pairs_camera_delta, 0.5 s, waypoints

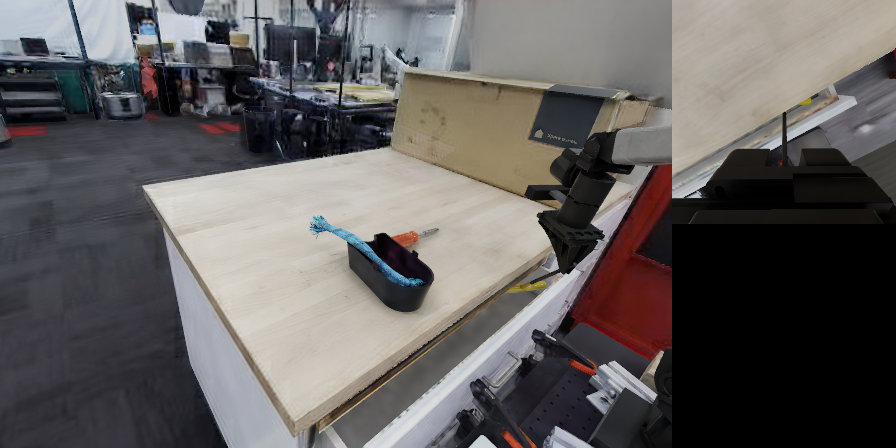R 481 93 680, -6 82 57, 99 -3 15, 7. Camera 393, 8 -88 -48

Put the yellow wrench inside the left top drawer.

position x=-42 y=+22 z=+46 rotation rx=+6.5 ry=+27.0 rz=+27.8 grip=-7
